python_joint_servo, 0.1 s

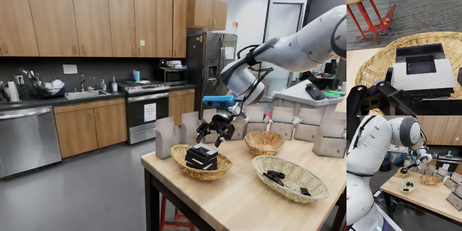R joints -18 32 10 -93 44 91 59, 584 99 102, -29 80 -52, 96 22 -19, 88. Camera 77 516 423, 84 -45 -31, -47 -88 1
arm.servo_j([-0.308, 0.563, 0.168, -1.627, 0.766, 1.586, 1.030])
arm.gripper.move(0.088)

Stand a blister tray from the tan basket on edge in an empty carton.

arm.servo_j([-0.303, 0.531, 0.162, -1.673, 0.756, 1.623, 1.004])
arm.gripper.move(0.087)
